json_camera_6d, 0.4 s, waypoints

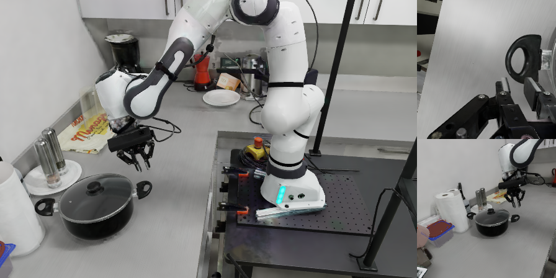R -226 98 1070, 22 84 50, -95 30 -9, 24. Camera 844, 0 -84 -54
{"arm": {"position": [-0.226, 0.098, 1.070], "rotation": [0.225, 0.459, -0.860, -0.949, 0.304, -0.086], "gripper": 0.024}}

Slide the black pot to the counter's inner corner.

{"arm": {"position": [-0.210, 0.156, 1.090], "rotation": [0.218, 0.467, -0.857, -0.952, 0.296, -0.080], "gripper": 0.023}}
